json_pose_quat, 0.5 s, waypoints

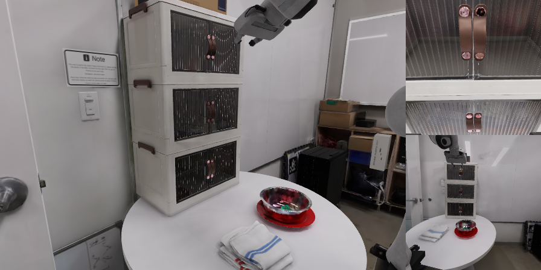R 547 -71 679, 81 0 -59, 0 -100 0, 70. Camera 42 605 532, 71 -66 -23, -68 -73 -1
{"arm": {"position": [0.547, -0.071, 0.679], "rotation": [0.002, 0.891, 0.000, 0.454], "gripper": 0.070}}

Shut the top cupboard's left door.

{"done": true}
